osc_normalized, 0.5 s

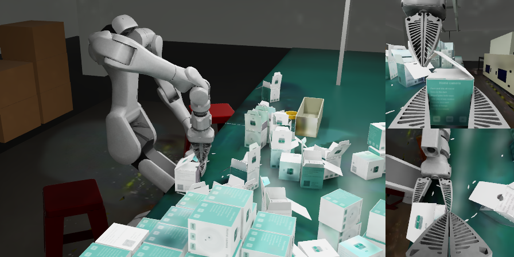R 391 -118 128, -8 31 -95, 98 22 -1, 0. L 334 -115 60, 13 -99 -7, -99 -13 0, 98. Camera 909 -1670 861, -32 88 -34, 94 34 0

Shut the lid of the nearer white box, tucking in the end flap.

[-0.053, -0.005, -0.001, 0.000, 0.000, 0.000, 1.00, 0.000, 0.000, 0.000, 0.000, 0.000, 0.000, -0.58]
